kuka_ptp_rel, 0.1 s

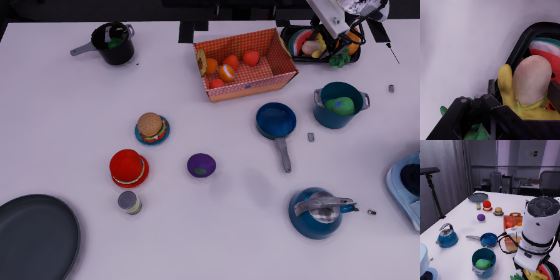R joints 21 25 5 -134 -18 149 -73, 426 195 65, -8 -18 -98, -90 -41 15, 64. Camera 1074 -137 721, -45 0 -89, 1 100 0

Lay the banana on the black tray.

PTP_REL {A1 -0.12, A2 -0.94, A3 0.30, A4 -0.08, A5 0.46, A6 -0.83, A7 -0.35}
GRIP(69.4)
